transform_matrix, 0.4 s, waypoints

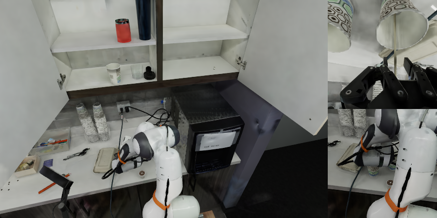R 577 244 149, 54 31 -78, -49 87 2, 40. Camera -355 110 1235, 78 -16 -60, -21 -98 0
matrix: -0.690 -0.486 0.536 0.577 -0.372 0.874 0.313 0.244 -0.621 0.016 -0.784 0.149; gripper: 0.040

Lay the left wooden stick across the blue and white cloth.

matrix: -0.673 -0.494 0.550 0.580 -0.384 0.869 0.311 0.247 -0.631 -0.002 -0.775 0.148
